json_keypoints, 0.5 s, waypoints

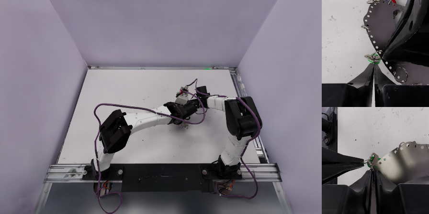R 306 -78 85, -5 96 -28, 71 -16 -68, 2. L 285 -51 97, 65 2 -76, -23 -95 -22, 3. Camera -110 11 854, 52 -1 -86, -1 -100 0
{"right": {"points": [312.2, -193.1, 119.4, 297.9, -76.4, 92.9, 313.9, -80.1, 77.6]}, "left": {"points": [207.5, -53.1, 188.2, 282.4, -62.1, 94.2, 287.9, -40.0, 99.3]}}

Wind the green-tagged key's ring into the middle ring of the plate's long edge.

{"right": {"points": [313.8, -192.8, 119.3, 298.9, -76.4, 92.2, 313.3, -79.4, 78.6]}, "left": {"points": [188.6, -43.6, 169.8, 281.5, -58.9, 94.7, 286.0, -39.9, 99.0]}}
